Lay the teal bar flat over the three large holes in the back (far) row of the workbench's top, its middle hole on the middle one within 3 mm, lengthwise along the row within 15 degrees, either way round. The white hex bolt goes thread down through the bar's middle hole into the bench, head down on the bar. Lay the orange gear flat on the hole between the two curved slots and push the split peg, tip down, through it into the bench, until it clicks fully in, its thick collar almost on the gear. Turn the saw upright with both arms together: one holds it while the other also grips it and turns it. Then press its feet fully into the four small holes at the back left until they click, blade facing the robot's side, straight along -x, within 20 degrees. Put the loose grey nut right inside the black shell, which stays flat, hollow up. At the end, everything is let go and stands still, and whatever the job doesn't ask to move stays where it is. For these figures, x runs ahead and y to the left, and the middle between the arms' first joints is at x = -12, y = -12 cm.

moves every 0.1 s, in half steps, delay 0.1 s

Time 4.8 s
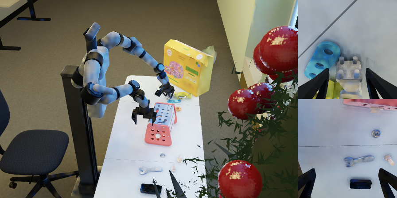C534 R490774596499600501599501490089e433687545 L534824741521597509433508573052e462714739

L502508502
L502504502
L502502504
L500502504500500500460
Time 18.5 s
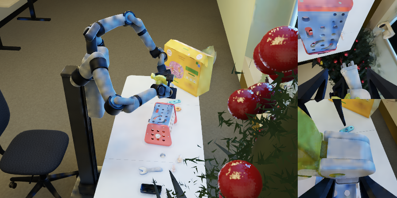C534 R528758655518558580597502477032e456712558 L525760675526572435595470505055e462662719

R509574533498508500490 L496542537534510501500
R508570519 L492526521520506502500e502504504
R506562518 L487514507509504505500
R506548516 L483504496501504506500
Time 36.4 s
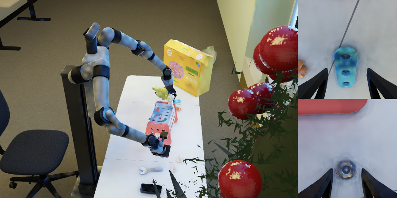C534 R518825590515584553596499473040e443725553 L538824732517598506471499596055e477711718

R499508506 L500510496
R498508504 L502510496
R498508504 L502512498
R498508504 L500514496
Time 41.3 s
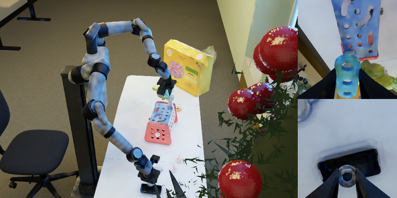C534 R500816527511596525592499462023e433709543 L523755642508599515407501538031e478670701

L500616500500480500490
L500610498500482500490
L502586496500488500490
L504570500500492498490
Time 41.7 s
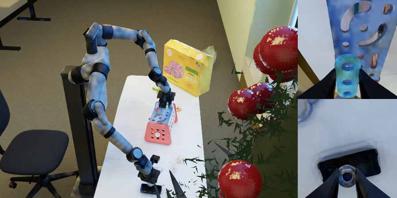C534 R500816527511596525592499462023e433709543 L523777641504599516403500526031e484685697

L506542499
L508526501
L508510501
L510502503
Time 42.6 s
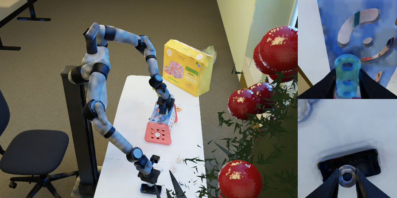C534 R500816527511596525592499462023e433709543 L522786641504599515403500524031e486693696

L506498501
L504498500
hold
hold
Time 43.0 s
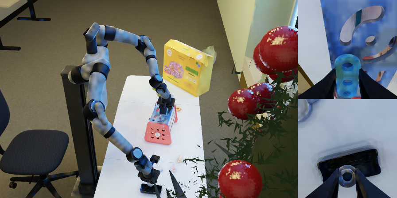C534 R500816527511596525592499462023e433709544 L523786641505599516403501523031e486693696

hold
R502508500 L504502502500498500490
R502516500 L509504505500498498490
R502518500 L509504507500498498490
R496522502 L505508506498498498490
R496520500 L503510506
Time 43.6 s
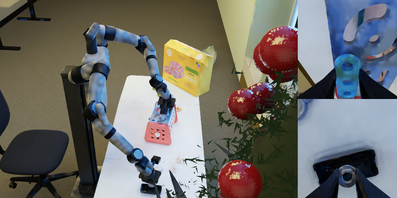C534 R501817527512596525592499462023e434711544 L524786641506599516403502523031e486693696

R498516500 L502510504
R498516500 L505508506
R498514500 L504506504
R496514502 L502506502
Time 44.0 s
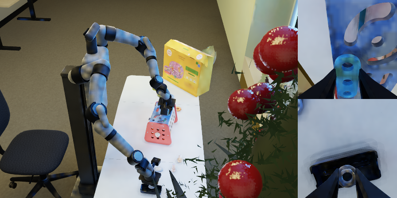C534 R501820527512596525592499462023e435713545 L525788642506599516403503522031e486695696

R496512502 L502506502
R496514500 L502506502
R498514500 L500506500
R498514500 L500508500
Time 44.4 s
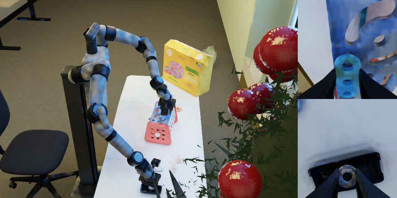C534 R501822527511596525592499462023e436715545 L525788643507599516402503521031e486695696

R498512502 L500506500
R498512500 L500504502
R498512500
R496514500 L498504502
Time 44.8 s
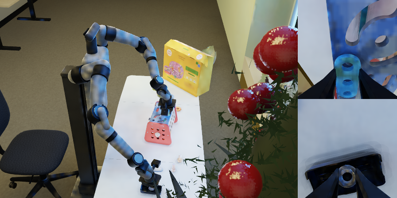C534 R501824527512596525592499462023e436716546 L525789643507598516402503521031e486696696

R496514502 L498504502
R496510502 L500504502
R496506500500500500514 L498502500498500500516
R496502500500500500512 L498502500498500500516
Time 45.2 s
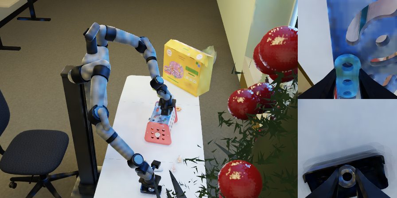C534 R501825527511596525592499462023e437718547 L525789643507599516402503521031e486696696

R496504500500500500511 L498502502500498502515
R498502498
hold
hold
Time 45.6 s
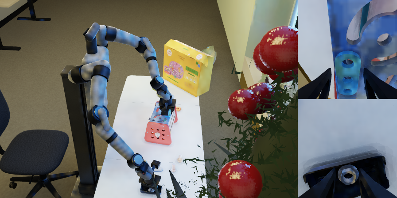C534 R501826527511596525593499462032e436718546 L526789644507598516402504521045e486696697

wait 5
R500484496 L500488498
R497468492 L499476494
R497446486 L500456498500500500505
R507430489 L504438502498500498505
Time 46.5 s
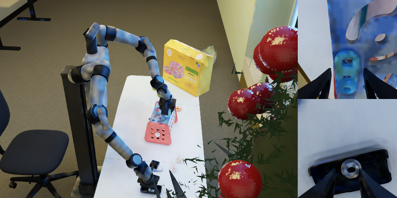C534 R499823526511596525593500462032e435715545 L525787643506599515402503521046e485694697

R521434510496498500500 L512420521498496498513
R529448529492496503500 L518410540500492498511
R551466567492494503500 L521398550500492498516
R569476592490490503500 L521392552498492500511
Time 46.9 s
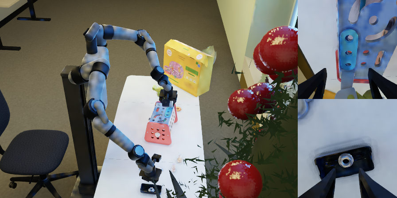C534 R503813528510597521593499463032e434707544 L527772646505599514402503519061e483684702

R579480605490488501505 L522396558496492500514
R580482613490488501505 L522400560496492498509
R577482611490488503505 L523424572498494498505
R577484609490488505500 L528440580496494500500
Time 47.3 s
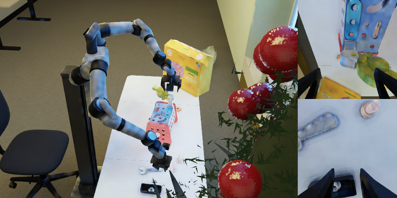C534 R516810546507599514595498469036e441707547 L531753657505599512401503513076e476672710

R580482615490488503500 L532468599496492500500
R578482615490488503500 L539484611498490500500
R573484609490490503500 L540498617498490500500
R570486600488490503500 L537506611498492500500
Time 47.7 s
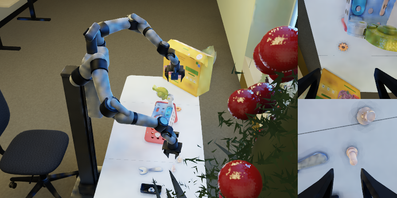C534 R531807567503600507597498477038e452712555 L538747675504600509400503509076e470668719

R554498579490492503500 L528532596498492502500
R541508566494494503500 L524550580498492502500
R520518536 L516582555496494500500e511550525
R508520515 L512600543496494498500e516562521
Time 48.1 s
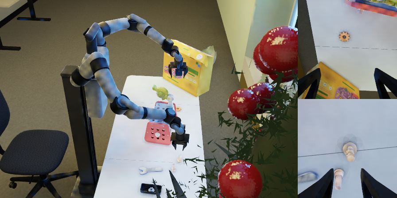C534 R541808581502600502598499482038e462715565 L543753692502600507400502503076e468671725

R500514500 L506616536496494502500
R500508500 L505620534496494502500
L511616529498494500500
R503496506 L510616517496496500500
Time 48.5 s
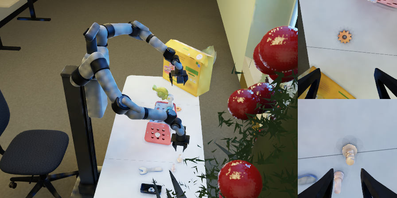C534 R541810581501600500598499481038e463717567 L545775701501600505400501496076e471684727

R502498504 L508618517496496500500
L508618523496496500500
L506614521496496500500
L506610518496496500500
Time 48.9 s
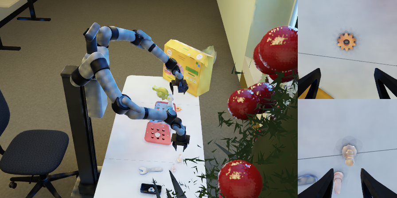C534 R542810581501600500598499481038e463717567 L548797707501600502400501492076e475697725

L503596508
L502582502498500500500
L501556494
L503538492
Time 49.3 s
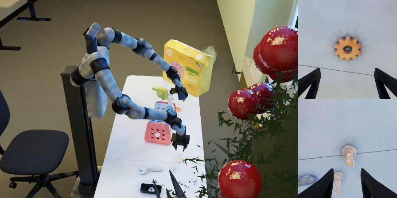C534 R542810581501600501598499481038e463717567 L548814710499600501401500489076e477709721

L503518494
L505506493
L506500495
L506498495
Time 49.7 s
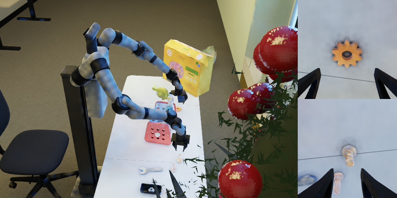C534 R542810581501600501598499481038e463717567 L548818710499600501401499489076e478712719

L506498495
L504500496
L504500496
hold
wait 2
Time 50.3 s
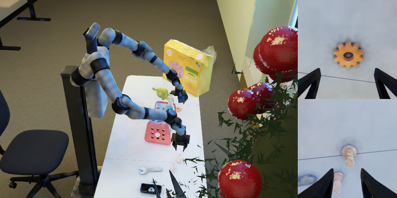C534 R542810581501600501598499481038e463717567 L549818709500600501401500490076e478712719

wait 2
R500510498 L498508500500500500495
R502518496 L498516500500500500495
R501524494 L496522500
R498524496 L496522498
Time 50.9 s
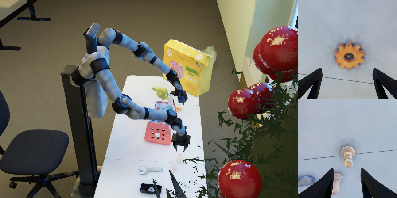C534 R542811581501600501598499481038e464718568 L549819710501600501400501490072e478713718

R498522498 L498518498
R500518498 L498516498
R500518498 L498514498
R500518496 L498514500
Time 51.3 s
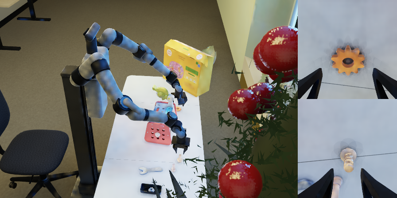C534 R542815580500600501598500481038e464720569 L548823709500600501400500490071e478716716

R500516498 L500512500
R500514500 L498512500
R500514498 L498512500
R500514498 L498510498
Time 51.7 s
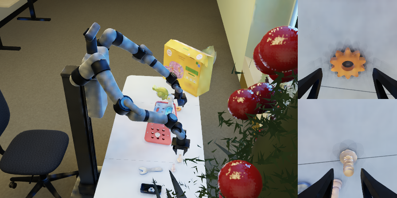C534 R542817580500600501598500481038e465721571 L548825709500600501400500490071e479717715

R500514498 L498510500
R500512498 L500510500
R500512500 L498512500
R498514498 L498510498
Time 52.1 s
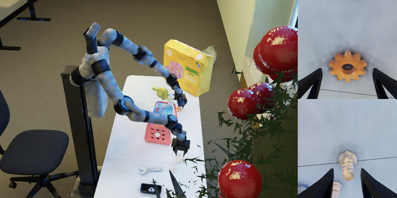C534 R542819580500600501598500481038e465722572 L548826709500600501400501490071e479718714

R498516498 L498510500
R498516498 L500510500
R498510500 L498508502
R500506500 L498508498
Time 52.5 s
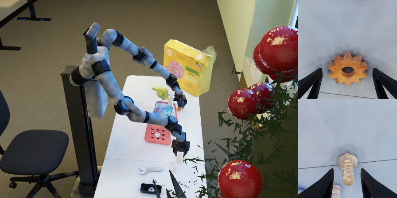C534 R542821580500600501598500481038e466723573 L548828709500600501400500490071e479720713

R500506500 L498506500
R500506498500500498462 L500504500498498500460
R498506498500500500462 L500502500498498500460
R498504498500500500475 L498502502500498500460
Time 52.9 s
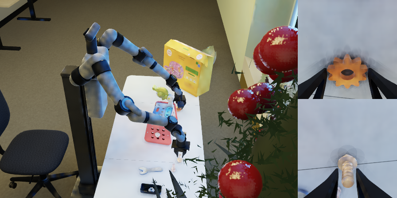C534 R542821580501600501598500481019e466724573 L548829709500600500401500490055e479720713

R498504498500500500487 L498502500500500500460
R498504498500500500487 L498502502500500502460
R498504498500500500487 L498500502500500502460
R498504498
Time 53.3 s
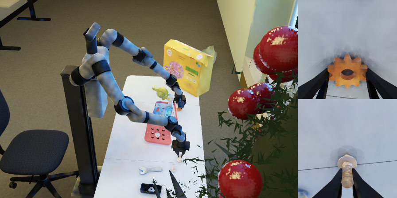C534 R543821580501600501598499481013e466724573 L549829709501600500401501490052e479720713

hold
R498502498
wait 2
R496482500502500500490 L498482500
R494462501504500500490 L500462500
R488440501514502497490 L500428502500502500490
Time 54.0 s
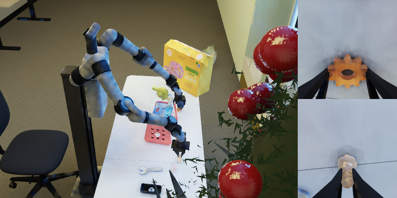C534 R541821581501600502598500481013e464723571 L547828707500600499400500491052e479719714

R488422501519504492490 L507400513502504498490
R482418500527504489490 L507380511504508496490
R474424499531504489490 L505372506504512496490
R470426503535504488490 L502368500502514498490
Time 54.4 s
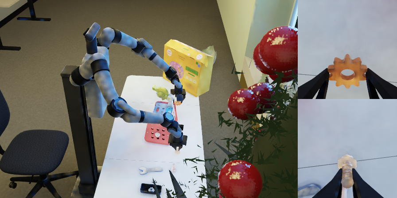C534 R538808583506598519598498480013e457717560 L547810705500600499400500498052e476706722

R469428509535504488490 L502368502502512498490
R465430512535504488490 L500368502504512498490
R465432514537502490490 L498370498502512498490
R467432511537502490490 L500370496502514498490
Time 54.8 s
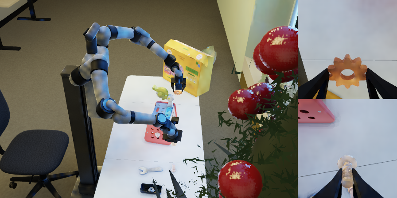C534 R532795586514589543597496476013e445710550 L546786703500600499400500509052e472690728

R467430511535504488490 L500370498502514498490
R465430514535504488490 L495372492500514498490e464442518
R465430516537502490490 L495374488500514498490e463448516
R467430513537502490490 L489394475500516496490
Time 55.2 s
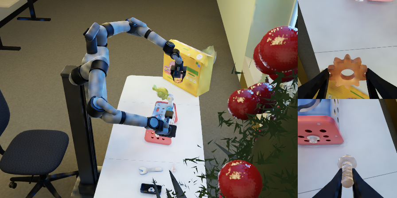C534 R525782589522574564596495473013e436703544 L544761701500600499402500518052e466677731

R467428515537504488490 L484412461502516496490
R468428517537504488490 L469444427500518498490
R465430516537502490490 L459468408500516500490
R464432518535502490490 L449492397500514500490
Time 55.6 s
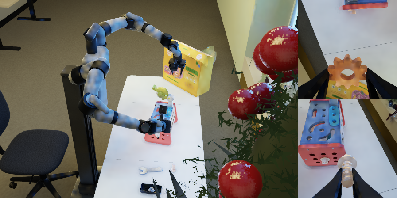C534 R520768592529552580595494469013e428698541 L540746690502600499405502530052e462670731

R460434520537502490490 L451498390500516500490
R462432522537502490490 L448498385500518498490
R464432518537502490490 L454494384500516496490
R464430520537500490490 L455506390500516498490
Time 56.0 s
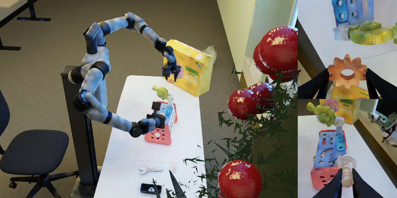C534 R513755595535527590593495465013e424693541 L529746670501600500408501540052e465669727

R462432520535498490490 L457520396500516498490
R468444519529498493490 L459552412500516498490
R473452515525500493490 L464574421500518498490
R483470510514498497490 L467598435500516500490
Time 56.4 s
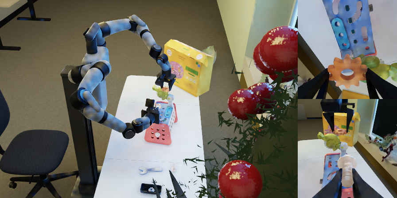C534 R507744598538504593593497462013e421691541 L521752651502600499413502550052e471672719

R491486509506496499490 L472606438500516500490e546572461
R497492506 L478604444500514500490e542576460
R497492506 L477602446500514500490
R497494506 L482584460500510500490
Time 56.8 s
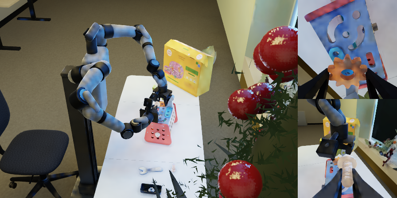C534 R506742598538500593593498462013e420690541 L516772639501600500419501559052e479684712

R497492506 L489568469500506498490
R499494506 L498544484
R498496504 L501530494
L506514499
